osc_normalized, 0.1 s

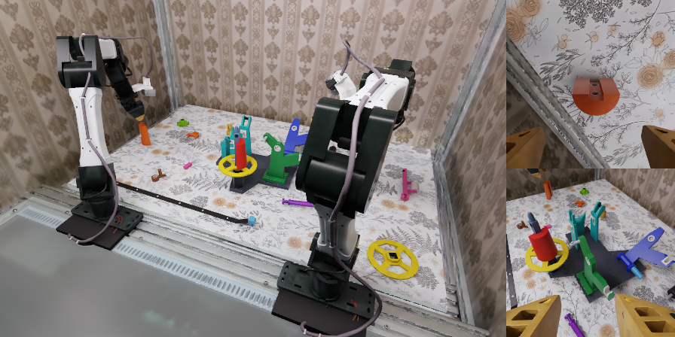R 270 -205 276, 42 79 -45, 89 -46 1, 39. L 374 487 124, 18 -12 -98, -55 -84 0, 72. Camera -405 -304 598, 76 31 -58, 38 -92 0

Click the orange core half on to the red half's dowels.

[0.000, 0.000, 0.000, 0.000, 0.000, 0.000, 0.15, 0.004, -0.001, -0.015, 0.003, -0.002, 0.000, -0.53]
